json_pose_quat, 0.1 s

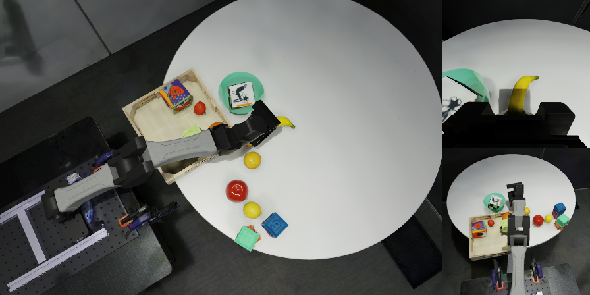R 663 -62 40, 77 14 -62, 16 -99 -3, 31. Camera 394 -290 1123, 11 21 -97, 87 -49 -1
{"arm": {"position": [0.663, -0.062, 0.040], "rotation": [0.049, -0.897, -0.065, -0.434], "gripper": 0.031}}

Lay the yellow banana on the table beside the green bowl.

{"arm": {"position": [0.666, -0.063, 0.026], "rotation": [0.048, -0.896, -0.065, -0.436], "gripper": 0.026}}
